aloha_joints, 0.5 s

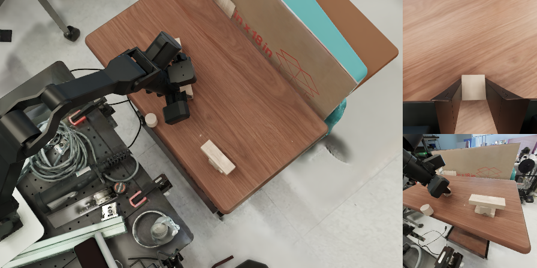R joints 8 129 91 -22 16 27, 530 28 24, 50 -21 -84, -39 -92 0, 25. Camera 317 -337 1115, 16 22 -96, 82 -58 0
[0.144, 2.258, 1.582, -0.388, 0.285, 0.468, 0.30]

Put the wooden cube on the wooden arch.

[0.223, 2.242, 1.777, -0.591, 0.259, 0.424, 0.22]
